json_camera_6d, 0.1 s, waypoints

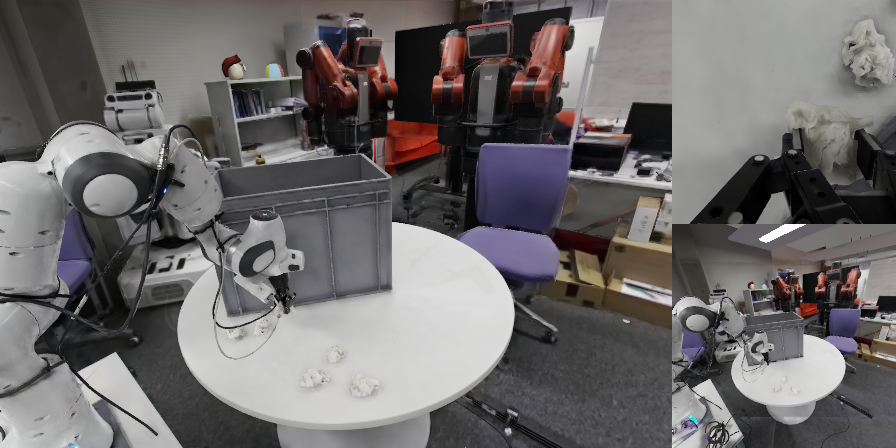R -169 260 1090, 4 84 55, -76 -33 56, 42. Camera 745, -7 -91 -40
{"arm": {"position": [-0.169, 0.260, 1.090], "rotation": [-0.654, 0.438, -0.617, -0.756, -0.332, 0.565], "gripper": 0.042}}

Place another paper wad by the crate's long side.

{"arm": {"position": [-0.162, 0.279, 1.112], "rotation": [-0.657, 0.434, -0.616, -0.753, -0.337, 0.566], "gripper": 0.003}}
